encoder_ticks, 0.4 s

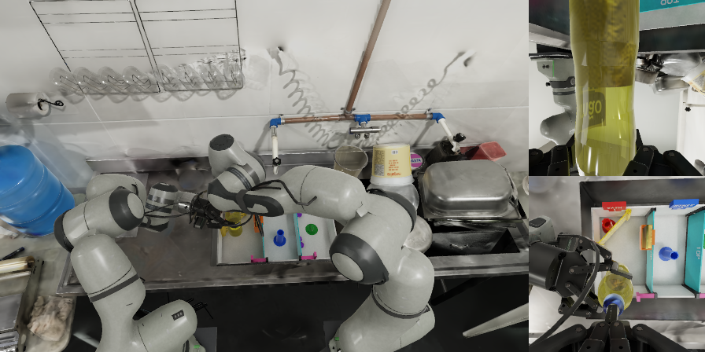R joints 18 15 26 -109 -6 122 46, 447 109 236, 0 0 -100, 0 -100 0, 0. L joints 29 45 -24 -114 -54 90 -29, 444 100 147, -34 -94 0, 94 -34 0, 59. Camera -122 16 1250, 56 -3 -83, -5 -100 0
2258,2214,2344,809,1974,3437,2570,0,2383,2560,1780,750,1432,3069,1714,59

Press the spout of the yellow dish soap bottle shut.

2257,2192,2344,837,1989,3389,2561,0,2385,2561,1778,752,1432,3067,1711,19
